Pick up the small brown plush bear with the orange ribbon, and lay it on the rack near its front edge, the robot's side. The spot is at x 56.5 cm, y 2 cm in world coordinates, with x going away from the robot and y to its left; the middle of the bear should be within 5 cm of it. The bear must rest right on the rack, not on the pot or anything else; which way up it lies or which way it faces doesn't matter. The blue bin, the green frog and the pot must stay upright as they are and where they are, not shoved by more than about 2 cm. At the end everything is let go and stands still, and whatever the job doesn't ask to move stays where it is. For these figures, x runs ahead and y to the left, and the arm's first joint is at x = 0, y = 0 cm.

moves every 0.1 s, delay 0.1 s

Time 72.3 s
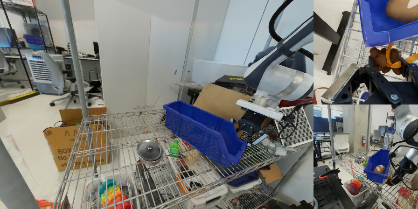C524 R595587348464590475440499580042e607446277

R483513501498494500500
R487512500498494500500
R490511499497493500500
R493510500497494499500
R494509499497493499500
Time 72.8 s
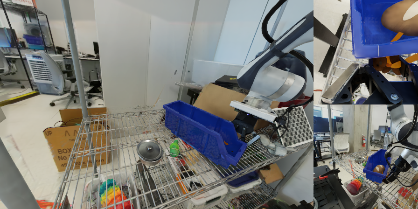C524 R589588347464589473437498577042e605447278

R494508497497493500500
R493508496497492500500
R495507497497493500500
R496509498497494499500
R497510498497495499500
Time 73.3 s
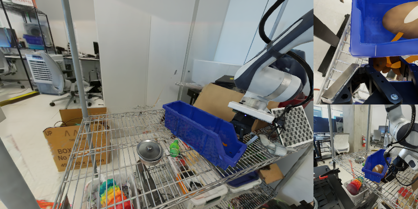C524 R586589346465589470433498574042e604448278

R498510499497496499500
R499509500497497499500
R500508501498497499500
R500507501498497499500
R500507501498497499500
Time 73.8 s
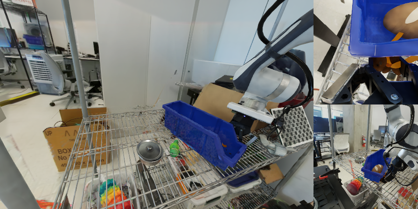C524 R585590346465589470432498573042e604448278

R500507501498497499500
R501505502
R502503502
R502501502
R503499501
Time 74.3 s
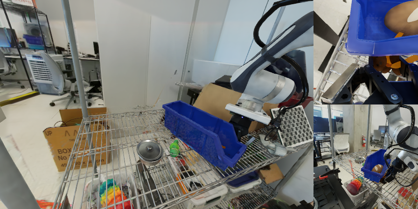C524 R585592346466588467429500571042e603451279

R502499500
R502499500
hold
hold
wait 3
R500499499500501500530
